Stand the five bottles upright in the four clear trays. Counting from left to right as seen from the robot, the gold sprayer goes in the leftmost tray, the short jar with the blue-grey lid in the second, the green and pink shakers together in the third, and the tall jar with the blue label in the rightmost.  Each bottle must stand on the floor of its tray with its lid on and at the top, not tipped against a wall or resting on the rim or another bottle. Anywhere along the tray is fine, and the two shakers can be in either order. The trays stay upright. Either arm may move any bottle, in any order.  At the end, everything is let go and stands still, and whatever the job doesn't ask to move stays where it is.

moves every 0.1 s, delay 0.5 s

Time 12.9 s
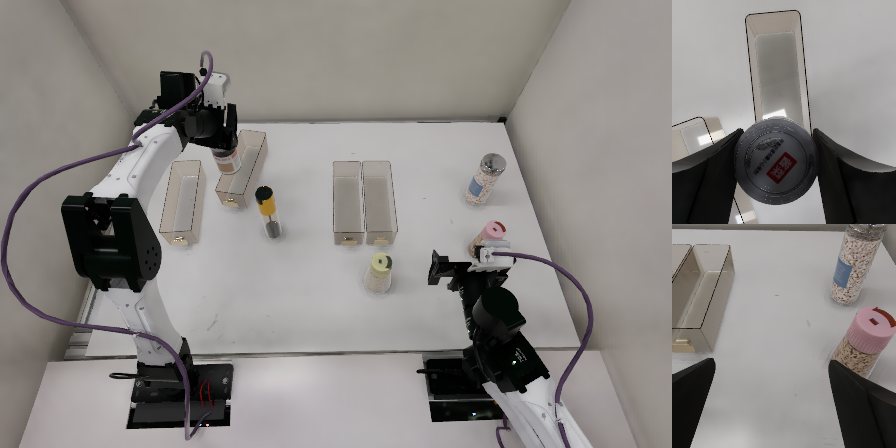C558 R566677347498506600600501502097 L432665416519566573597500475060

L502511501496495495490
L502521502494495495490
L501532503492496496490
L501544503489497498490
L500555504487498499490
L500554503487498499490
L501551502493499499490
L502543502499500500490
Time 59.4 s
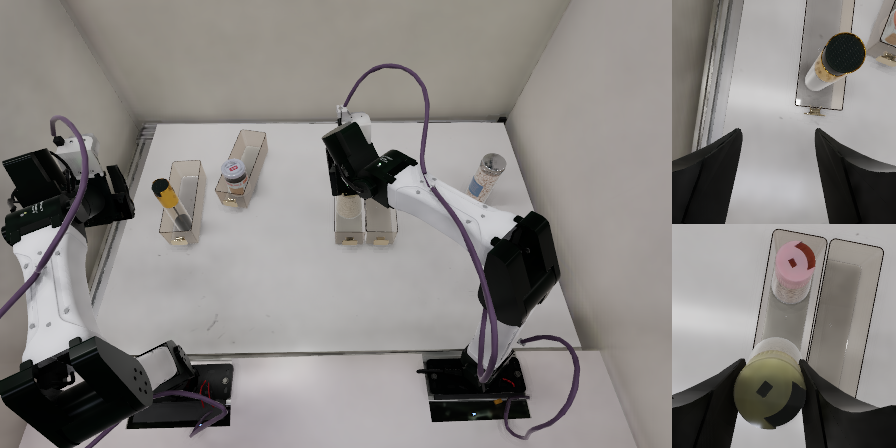C558 R508667386489566574599500514047 L388656360483565574598501521064

R500502499
R500502499
hold
R499502499
R500502499
R500502499
R500502499
R500502499
R500502499
hold
R500502499
R500506499498499499490
R500510500498498497490
R499519501496498496490
R498528501494498494490
R498538501492499493490
R498541501491499493490
R499529500494499495490
R499523500498500499490
R499519500503500503490
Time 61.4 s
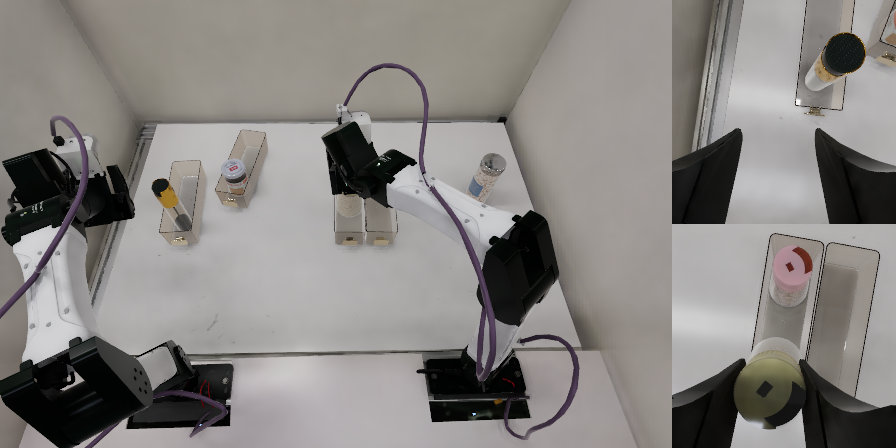C558 R508668387490566574599499514047 L388656360483565574598501521064

R500520499505500505490
R502518498505500505490
R501506500506500506490
R498494503507500507490
R499489503506500507490
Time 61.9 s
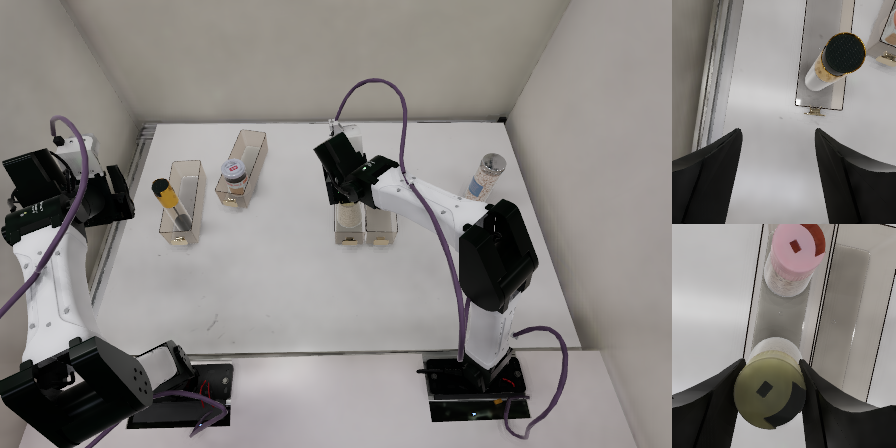C558 R507681388495572570599494514047 L388656360483565574598501521064

R501492500505500505490
R503494498504500505490
R503497496503500504490
R503498496502500503490
R503498497
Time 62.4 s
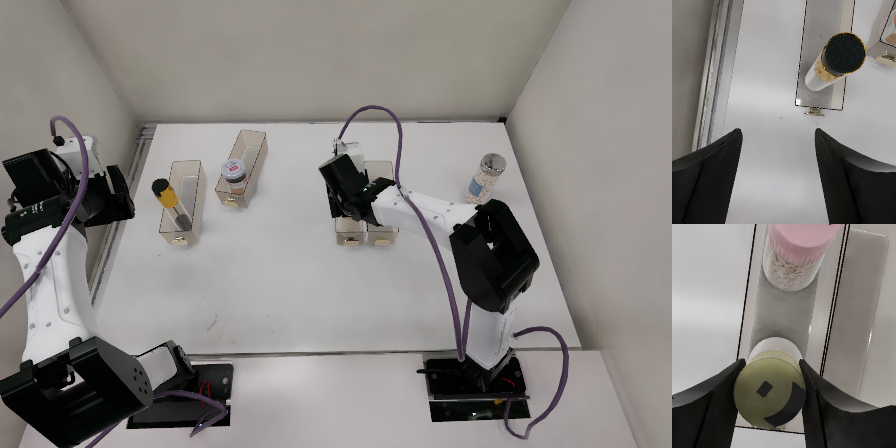C558 R508691387493570571599496514047 L388656360483565574598501521064

R502498497
R503498497
R503498496
R503498496
R503498497
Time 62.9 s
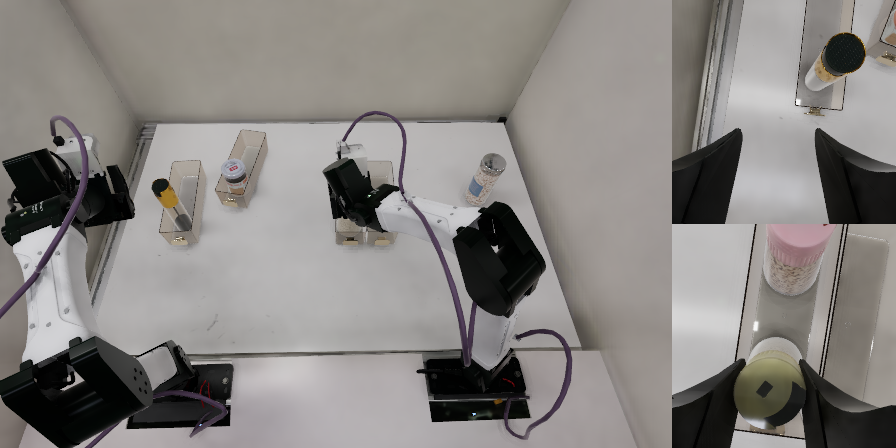C558 R508691387491566574599499514047 L388656360483565574598501521064

R502498497
R502498497
R501498497
R501498498
R501498498
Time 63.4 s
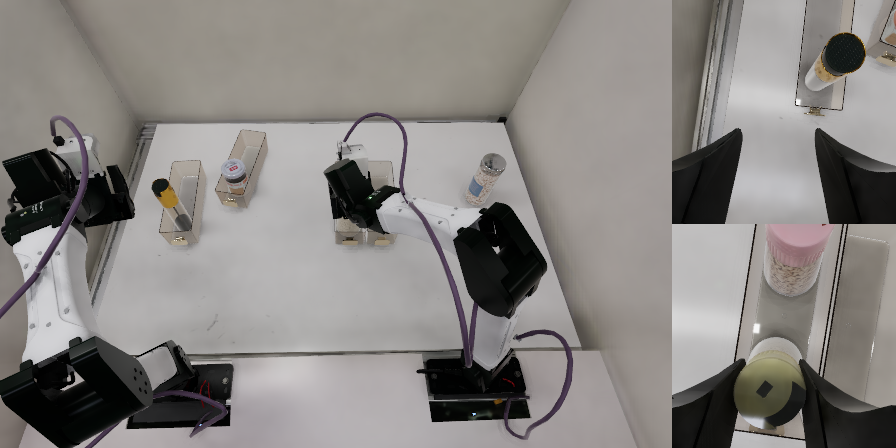C558 R508691387490566575599499514047 L388656360483565574598501521064

hold
hold
R500498501
R499498501
hold
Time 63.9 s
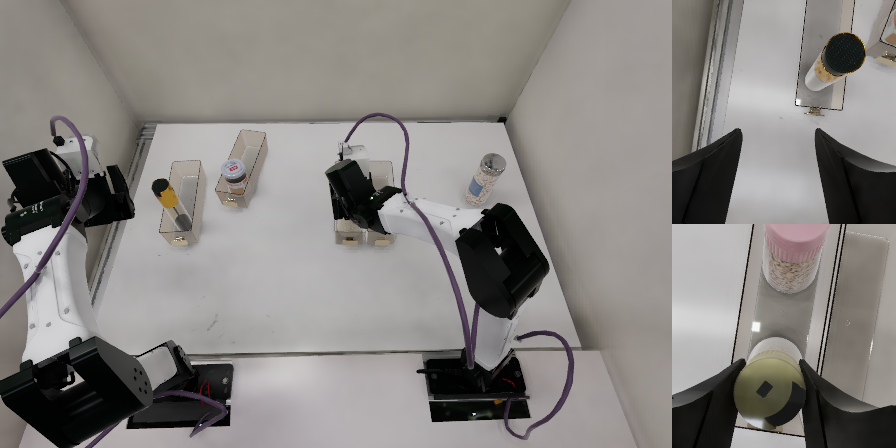C558 R509691386490566574599499514047 L388656360483565574598501521064

R500499501
R500499501
R499499501
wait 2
R500499501
R500499501
R500499501
R500499501
R500498501501500501527
R500498501501500501527
R500498501501500500524
R501502500
R502499496498500498500
R502490492497500498500
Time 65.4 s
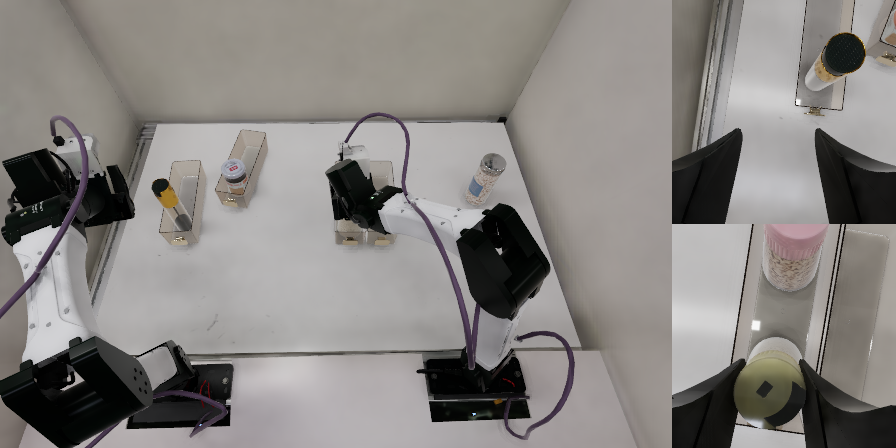C558 R509691386490567574599500514047 L388656360483565574598501521064

R504474488497500498500
R505457485
R517449490
R530453493
R542471496497501497510
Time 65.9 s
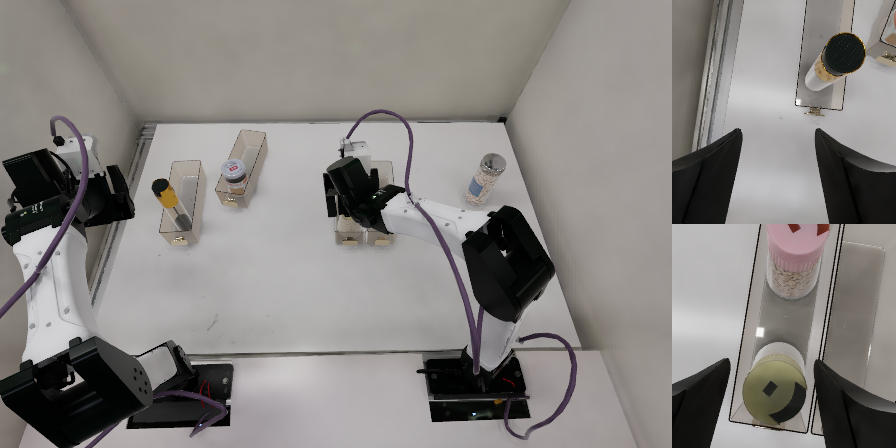C558 R509688386488564576599501514072 L388656360483565574598501521064

R548486500495500495510
R546494502494498495508
R529502498493495495500
R527504497493494496506
R528505498493494496506
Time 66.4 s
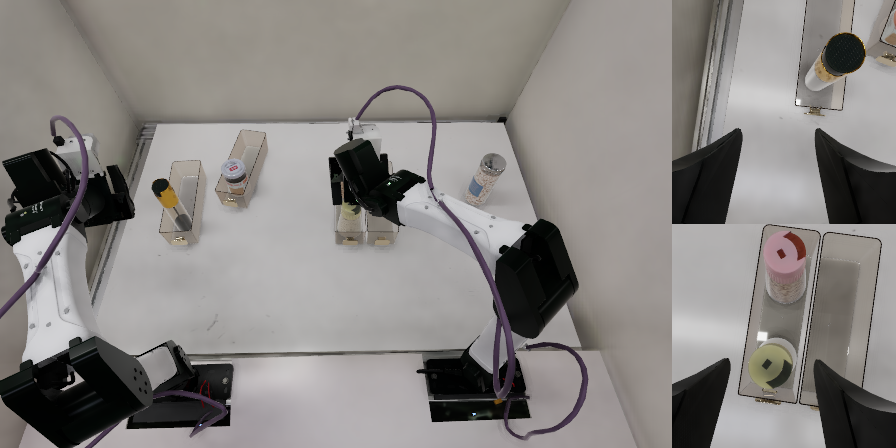C558 R513671385488562578599504512074 L388656360483565574598501521064

R535504500494494497500
R528505499495495497500
R529506499495494497500
R528509499494493497500
R534511501493493498500
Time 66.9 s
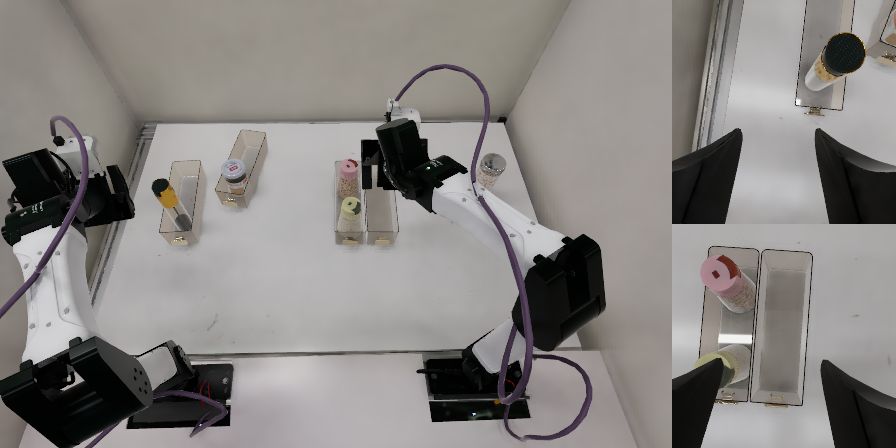C558 R530664388494562578600503506086 L388656360483565574598501521064

R527512500493494498500
R526511500493494498500
R525510500494493498500
R531508503494493499500
R526507502495494499500
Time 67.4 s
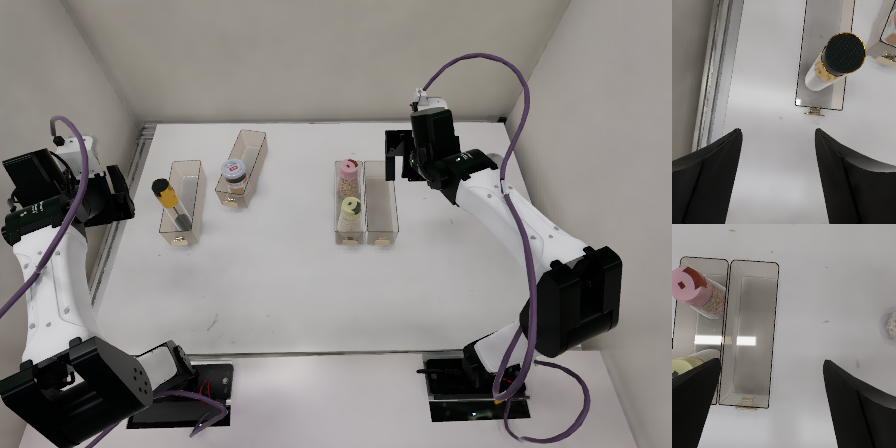C558 R544660391495561579600502505088 L388656360483565574598501521064

R525506504496494499500
R523504506497492500500
R529503509497492500500
R523503508497493500500
R524505510497493500500
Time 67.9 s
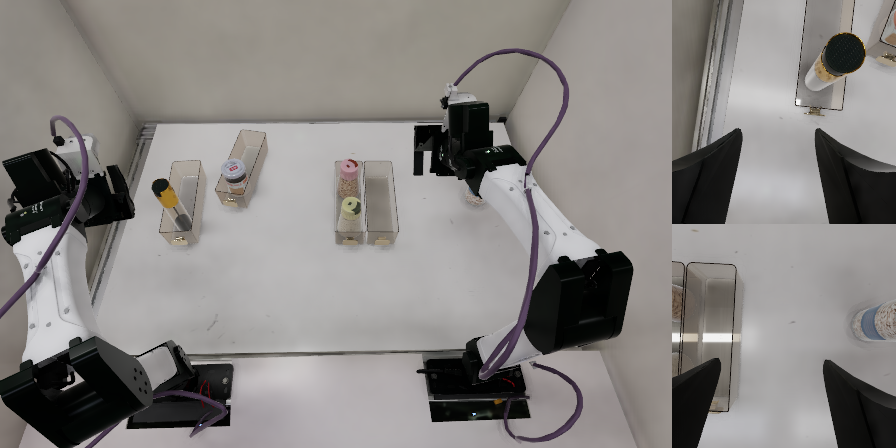C558 R559661394498563577600501502088 L388656360483565574598501521064

R523512511495492501500
R529515513494492501500
R523515510494494501500
R521515509495493501500
R517514508496492502500
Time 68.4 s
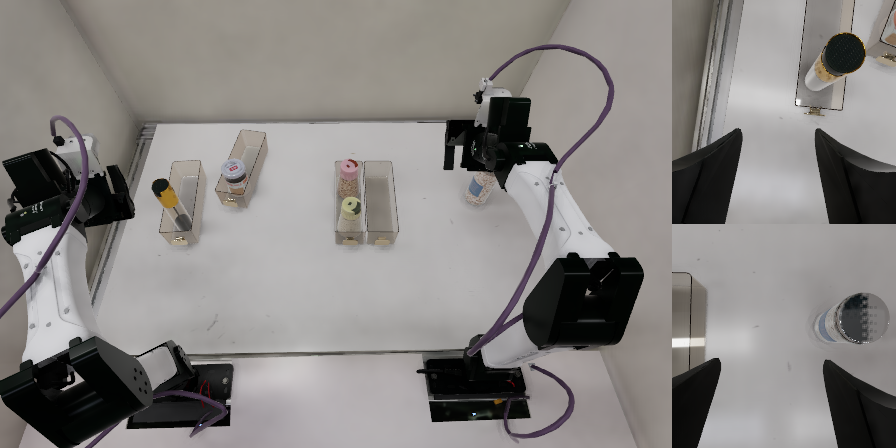C558 R574659396500562578600500499088 L388656360483565574598501521064

R518514510496492502500
R520514510496493502500
R512514509496493502500
R505514507496492502500
R502514506496492502500
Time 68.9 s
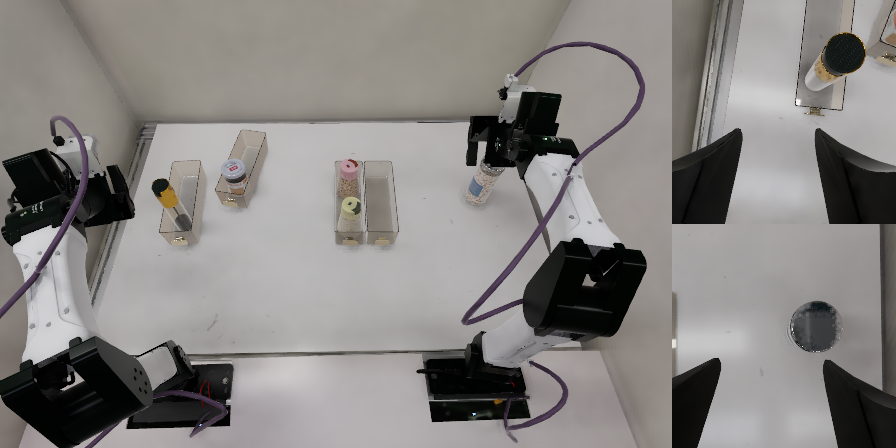C558 R587660399501563577600500499088 L388656360483565574598501521064

R502514506496493502500
R502514506496493503500
R503514506496494503500
R502514505496494503500
R501514505496494503500
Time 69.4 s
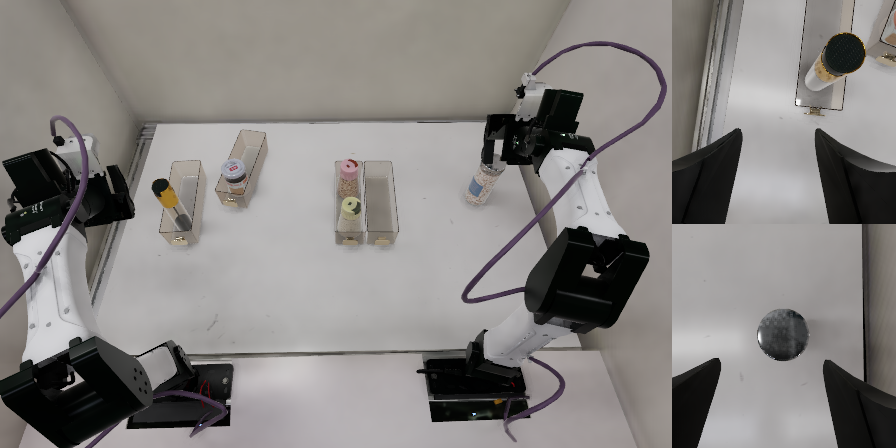C558 R596661401501563577600500499088 L388656360483565574598501521064

R499514505496493503500
R497513505496493503500
R495513504496493503500
R493513503496494503500
R493513503496494503500
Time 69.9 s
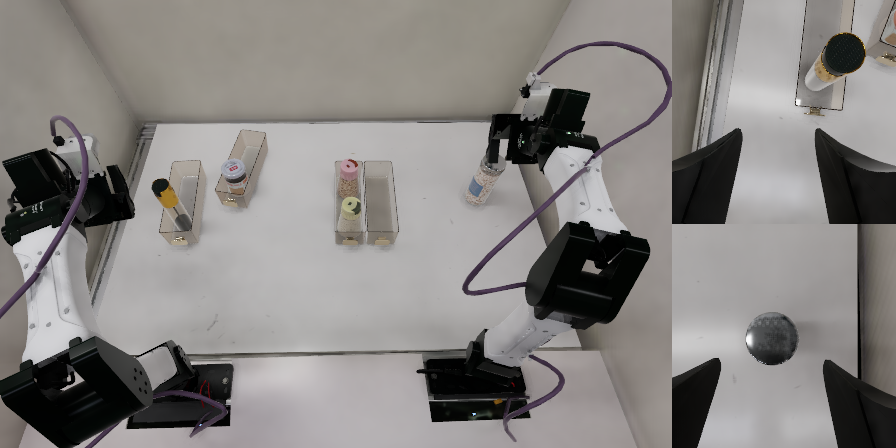C558 R599661402501563577600500500088 L388656360483565574598501521064

R493513503496494503500
R494512502497495502500
R495508501498496502500
R497503500
hold
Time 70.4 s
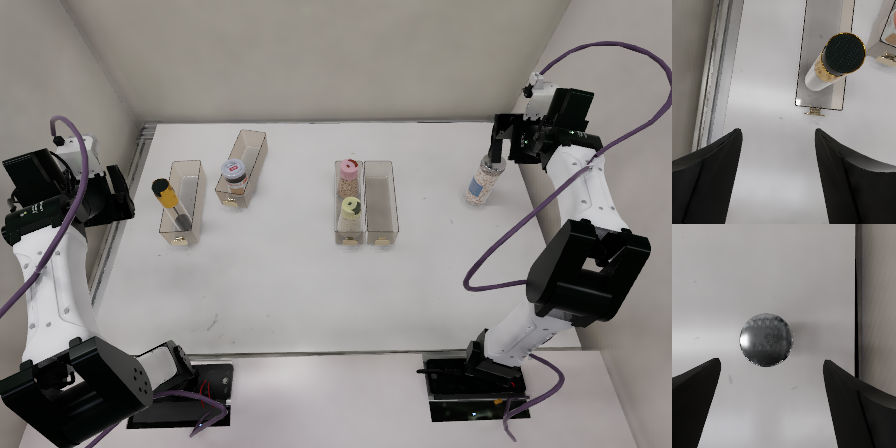C558 R600661403500564577600500500088 L388656360483565574598501521064

hold
hold
hold
R501508503
R501517506
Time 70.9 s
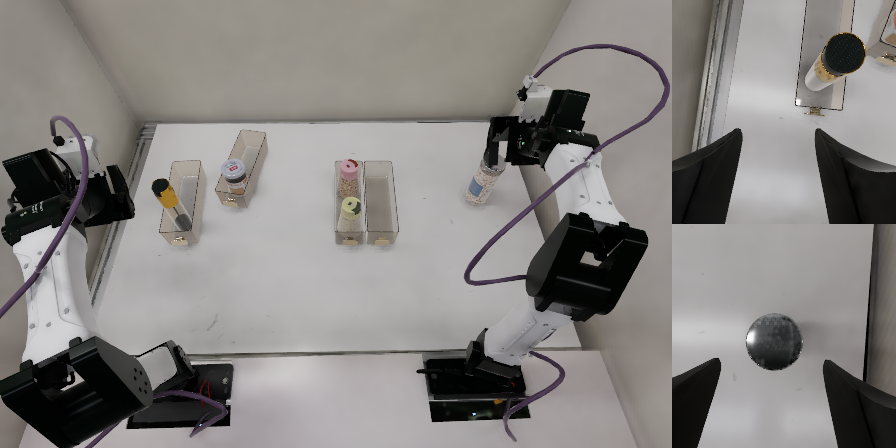C558 R598665403494566575600502506088 L388656360483565574598501521064

R500530511
R499541515
R499548516
R500547517
R499536516
R498526515503502498500
R497514511503502498494
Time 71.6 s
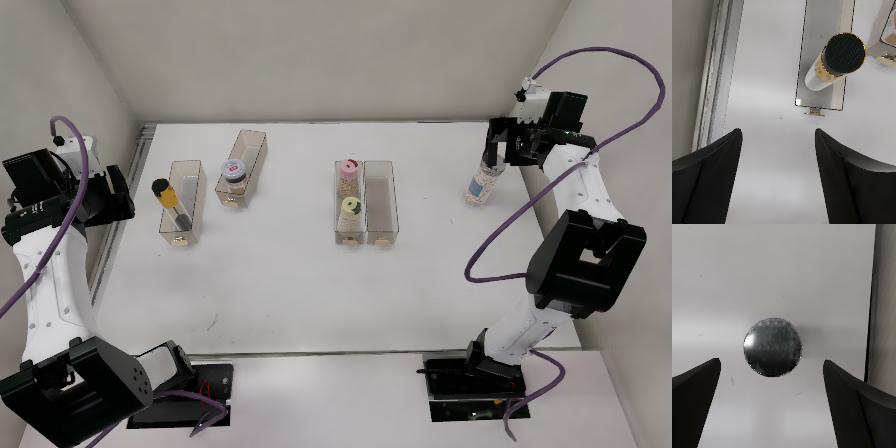C558 R599668405494566575600503506088 L388656360483565574598501521064

R497507507503502498494
R498505503502502499489
R498506501501502499493
R498507499500502500488
R498507499499502500492
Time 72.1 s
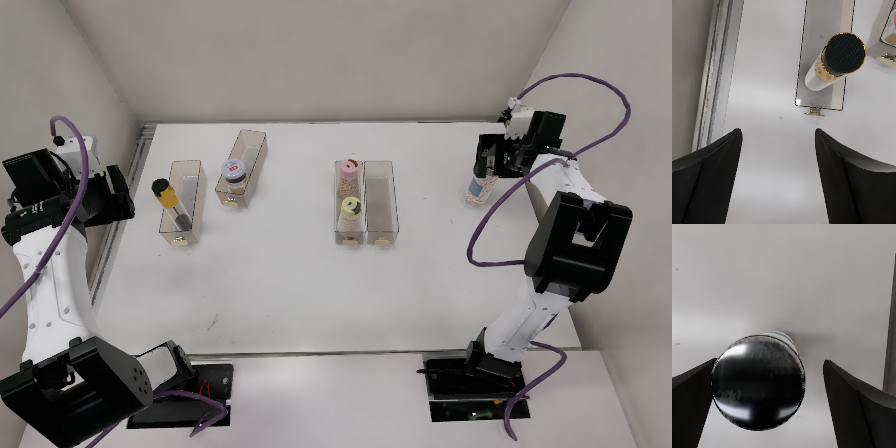C558 R599683409493567574600503506087 L388656360483565574598501521064

R497506498499502500488
R498503500500502500493
R499502500500501500471
R501500500500501500475
R502498500500501500482
